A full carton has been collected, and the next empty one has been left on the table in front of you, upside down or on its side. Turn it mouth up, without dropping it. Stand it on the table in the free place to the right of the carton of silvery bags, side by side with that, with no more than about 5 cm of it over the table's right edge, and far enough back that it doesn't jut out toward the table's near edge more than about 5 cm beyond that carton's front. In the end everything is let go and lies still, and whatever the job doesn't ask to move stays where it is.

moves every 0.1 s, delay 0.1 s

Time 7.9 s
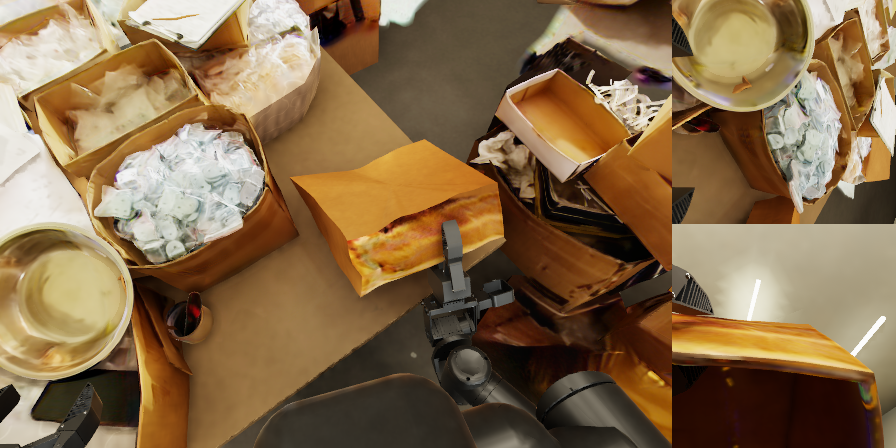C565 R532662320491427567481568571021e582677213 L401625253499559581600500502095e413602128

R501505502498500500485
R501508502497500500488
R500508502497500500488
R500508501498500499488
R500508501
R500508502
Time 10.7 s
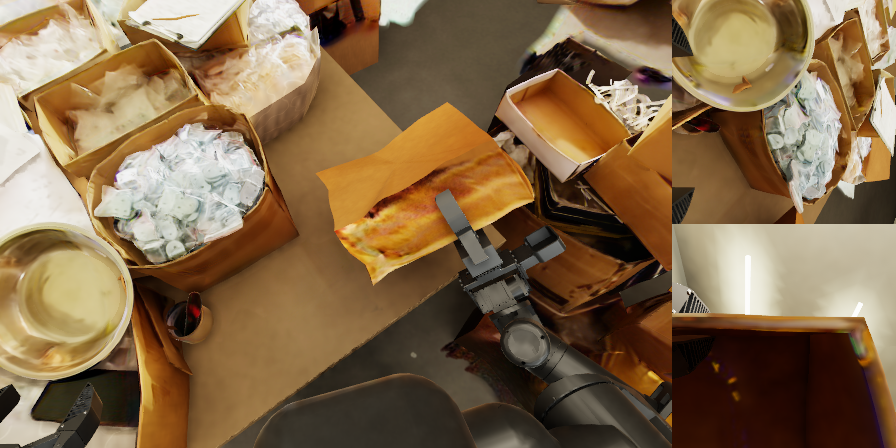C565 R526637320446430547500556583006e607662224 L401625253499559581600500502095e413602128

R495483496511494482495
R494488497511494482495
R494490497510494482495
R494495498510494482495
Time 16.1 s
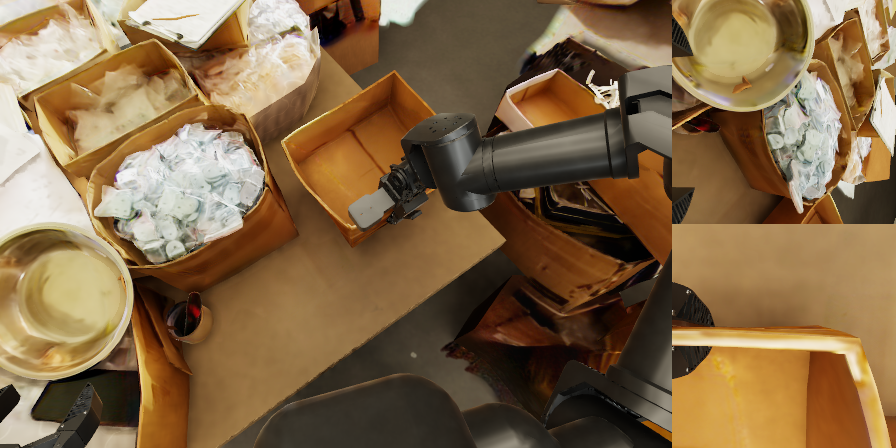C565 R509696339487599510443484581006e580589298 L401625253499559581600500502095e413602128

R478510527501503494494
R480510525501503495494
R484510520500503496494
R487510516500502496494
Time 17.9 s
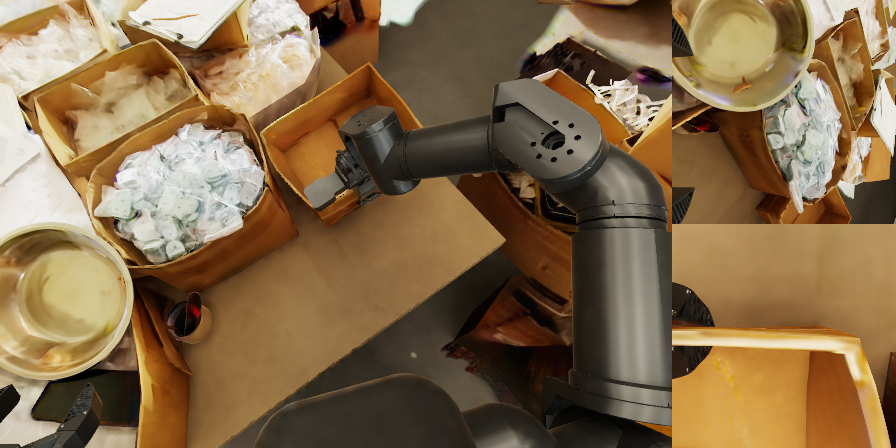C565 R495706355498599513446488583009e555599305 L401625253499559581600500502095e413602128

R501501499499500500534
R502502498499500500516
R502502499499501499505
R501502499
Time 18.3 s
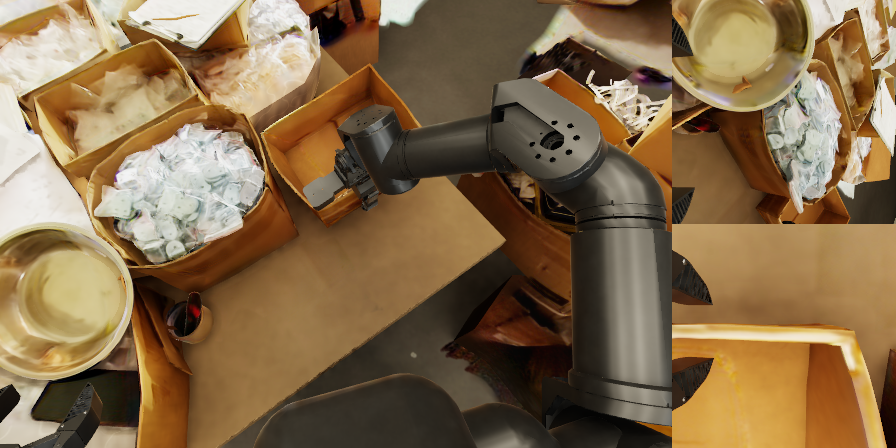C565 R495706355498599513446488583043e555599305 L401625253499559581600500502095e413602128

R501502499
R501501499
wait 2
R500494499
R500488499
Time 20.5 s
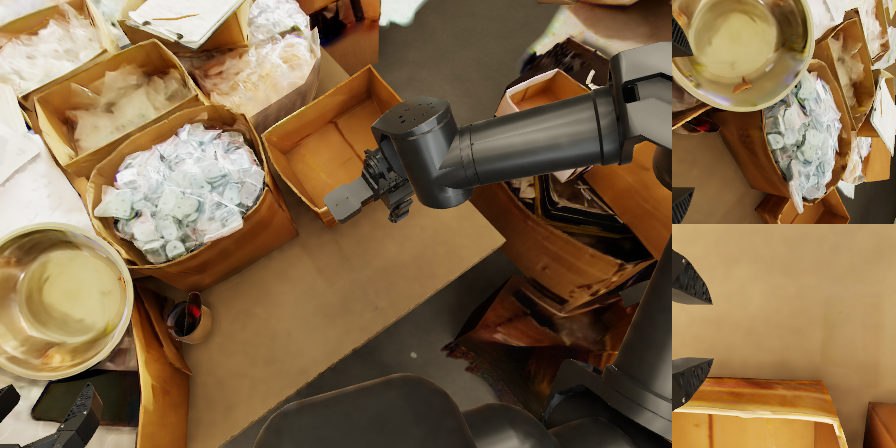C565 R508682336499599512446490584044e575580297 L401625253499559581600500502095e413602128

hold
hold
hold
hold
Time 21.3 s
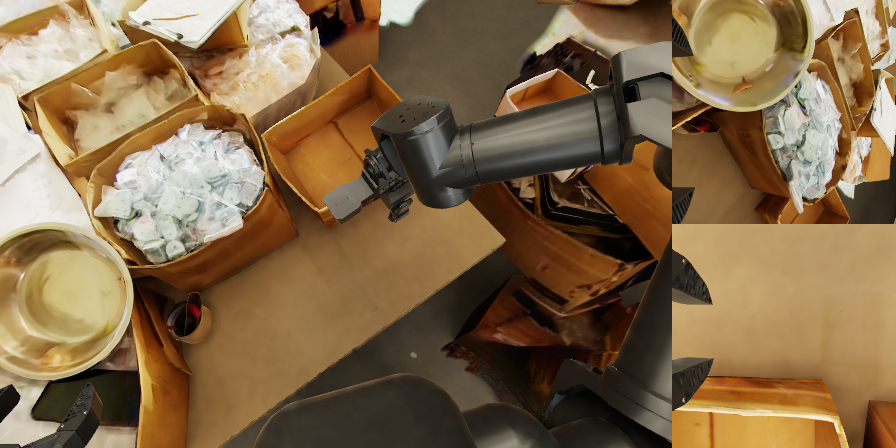C565 R508681337499599512446489584044e575580297 L401625253499559581600500502095e413602128

done
